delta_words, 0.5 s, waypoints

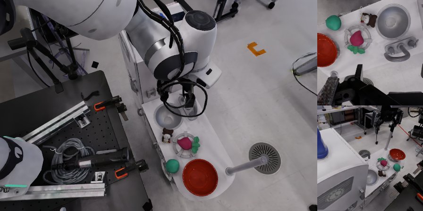R 94 666 348, 1 100 -2, -7 2 100, 87. Camera 1046, 0 91 42, 100 0 0

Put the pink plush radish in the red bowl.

R right 31 down 191 near 69 tipaway 1 cw 7 close 1
